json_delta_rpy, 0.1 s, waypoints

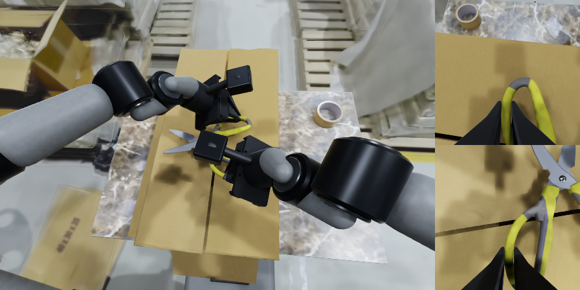R 326 2 320, 11 53 -84, 98 -21 -1, 9. L 465 -6 312, 8 -66 -75, -100 -9 -3, 10. Camera 212 -12 729, 40 9 -91, 7 -99 -7

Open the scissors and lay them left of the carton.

{"right": {"position": {"x": 0.5, "y": -0.6, "z": 0.4}, "rotation": {"roll": -0.1, "pitch": -0.1, "yaw": -0.1}, "grip": 0.28}, "left": {"position": {"x": 0.4, "y": -0.3, "z": 1.5}, "rotation": {"roll": -0.4, "pitch": 0.0, "yaw": -0.7}, "grip": 0.00}}
